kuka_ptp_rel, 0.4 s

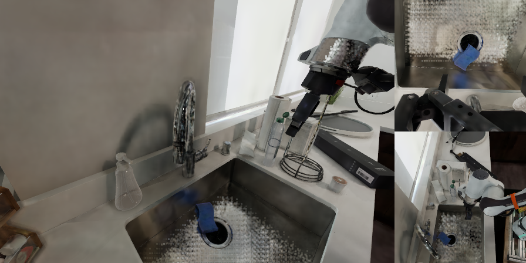R joints 9 -20 -6 -148 12 136 -22, 447 58 262, 12 20 -97, -30 94 16, 88. Camera 271 487 434, 75 -52 -42, -55 -83 5

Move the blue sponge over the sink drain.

PTP_REL {A1 0.45, A2 6.50, A3 4.38, A4 -0.75, A5 -0.18, A6 9.67, A7 9.45}
